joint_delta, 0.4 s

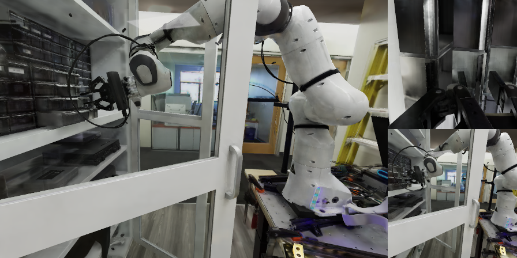R joints 3 28 -11 -92 141 160 -51, 837 -91 88, 96 8 -27, 27 3 96, 32. Camera 375 579 126, 4 -98 -20, -100 -6 5

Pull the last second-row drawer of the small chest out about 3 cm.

R503435492409522478467501
